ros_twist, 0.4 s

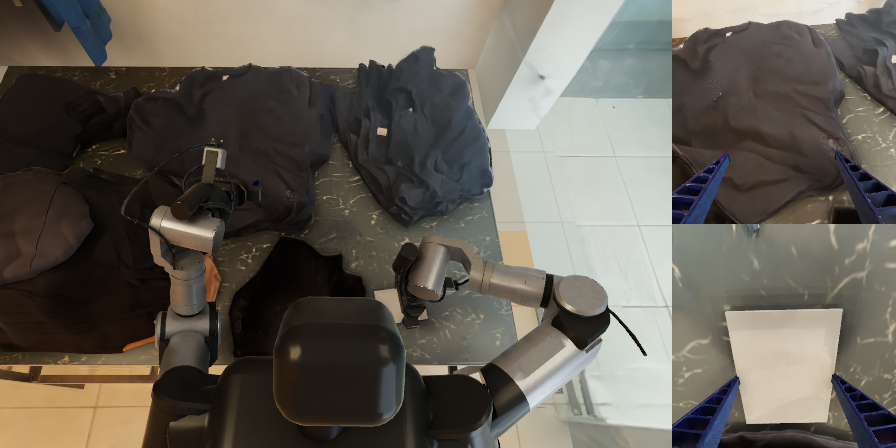R 278 -197 21, 0 0 -100, -99 -13 0, 89. L 536 220 222, 80 -12 -58, -14 -99 1, 103. Camera 3 -16 1099, 42 -1 -91, 0 -100 1

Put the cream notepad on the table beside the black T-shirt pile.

right_twist: {linear: {x: 0.001, y: 0.002, z: -0.020}, angular: {x: 0.00, y: 0.00, z: 0.00}}
right_gripper: {position: 0.079}
left_twist: {linear: {x: 0.000, y: 0.000, z: 0.000}, angular: {x: 0.00, y: 0.00, z: 0.00}}
left_gripper: {position: 0.103}
